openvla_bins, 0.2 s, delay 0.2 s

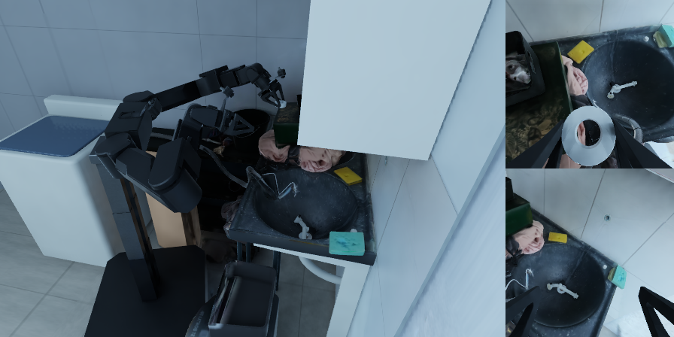R -20 -139 1004, 93 20 31, 25 27 -93, 99. L 118 -282 1304, 65 75 13, -42 50 -75, 48. Camera 826, 0 -83 -56

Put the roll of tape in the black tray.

128 128 128 128 128 128 252 144 116 142 128 120 124 88
